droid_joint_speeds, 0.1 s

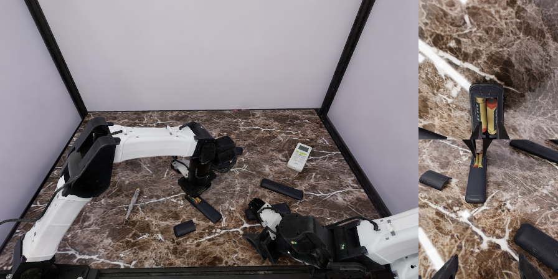R joints 81 72 13 21 23 16, 129 -125 55, 54 62 -57, 75 -66 0, 57. L joints -58 134 111 -71 -8 -106, 251 43 35, 7 13 -99, 75 -67 -3, 15. Camera -174 -20 663, 73 3 -68, 4 -100 -1

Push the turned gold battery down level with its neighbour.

[0.00, 0.00, 0.00, 0.00, 0.00, 0.00, 0.39, 0.13, -0.08, -0.14, 0.09, 0.20, 0.13, 0.85]
